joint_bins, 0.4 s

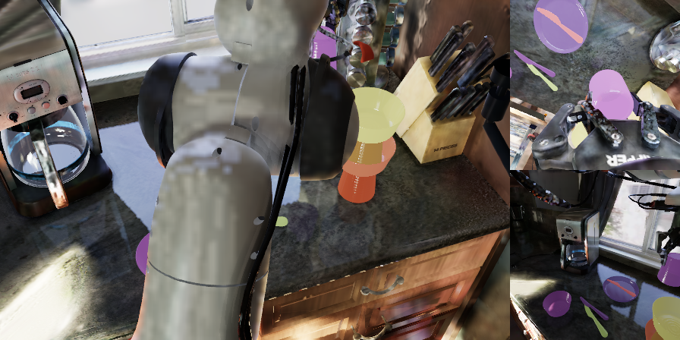R joints -32 32 0 -62 0 96 117, 618 -379 276, 1 -1 -100, 51 -86 1, 63. Camera -201 -12 860, 67 -20 -72, -29 -96 0

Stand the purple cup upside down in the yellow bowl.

120 105 123 105 130 128 116 68
